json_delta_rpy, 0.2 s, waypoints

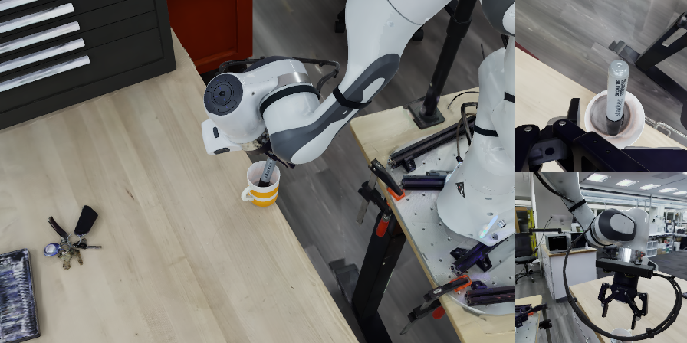R 392 -206 149, -34 -25 -91, -60 80 0, 88. Camera 669 538 1207, -18 -55 -82, -95 32 0

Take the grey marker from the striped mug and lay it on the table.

{"arm": {"position": {"x": -9.4, "y": -19.8, "z": -22.4}, "rotation": {"roll": -0.7, "pitch": 0.4, "yaw": 3.2}}}
